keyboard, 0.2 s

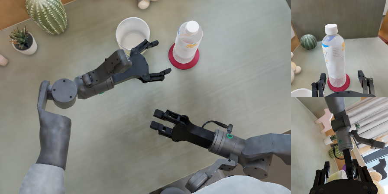R 28 884 105, -93 1 36, 14 -92 38, 50. L 38 902 266, 90 17 40, 41 1 -91, 71. Camera 1038, 0 98 18, 100 0 0

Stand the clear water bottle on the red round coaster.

L> s1
